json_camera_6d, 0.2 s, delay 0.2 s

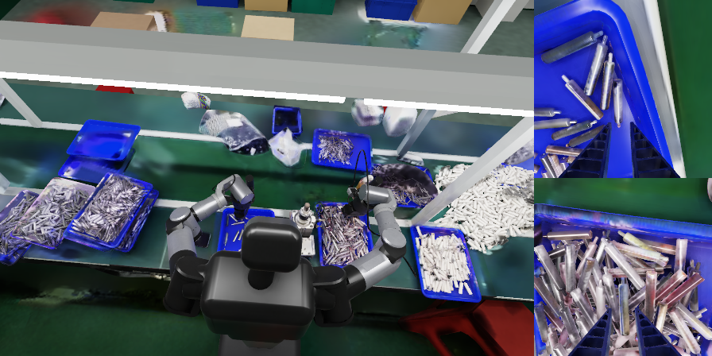R 394 194 1433, -22 38 90, 97 0 24, 26. L -110 187 1448, -2 50 87, 36 -81 47, 22. Camera 1378, 3 -53 -85
{"right": {"position": [0.394, 0.194, 1.433], "rotation": [-0.092, -0.924, 0.371, 0.972, -0.003, 0.236], "gripper": 0.026}, "left": {"position": [-0.110, 0.187, 1.448], "rotation": [-0.934, -0.320, 0.157, 0.355, -0.807, 0.472], "gripper": 0.022}}

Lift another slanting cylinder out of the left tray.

{"right": {"position": [0.395, 0.173, 1.395], "rotation": [-0.104, -0.922, 0.374, 0.965, -0.002, 0.264], "gripper": 0.027}, "left": {"position": [-0.111, 0.198, 1.465], "rotation": [-0.933, -0.323, 0.159, 0.359, -0.805, 0.473], "gripper": 0.021}}
